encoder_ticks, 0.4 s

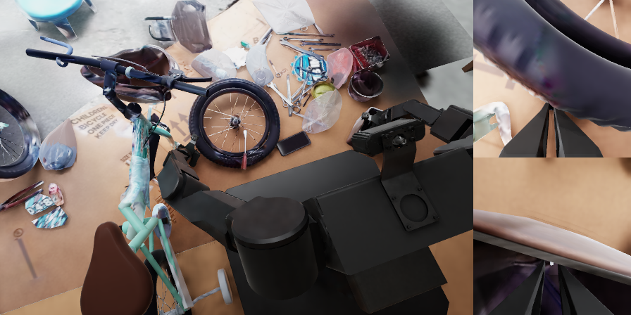R joints -14 52 42 -54 -11 46 13, 285 -472 64, 11 17 -98, 85 -53 0, 19. L joints 34 -25 -51 18 11 -36 6, 451 329 14, 39 -34 -85, -73 -68 -6, 7. Camera 36 256 1075, 29 -10 -95, -31 -95 0
1892,2640,2529,1437,1919,2572,2196,19,2433,1761,1468,2252,2170,1634,2117,7

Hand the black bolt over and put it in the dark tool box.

1898,2659,2522,1408,1889,2581,2226,20,2417,1739,1479,2300,2185,1632,2086,0
